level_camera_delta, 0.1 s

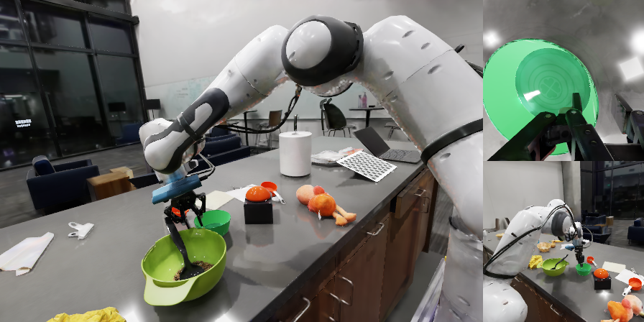R -177 379 675, 25 97 4, -95 25 -20, 36. Camera 413, -2 25 97, 100 7 0

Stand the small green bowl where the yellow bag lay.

R505504501502500499499
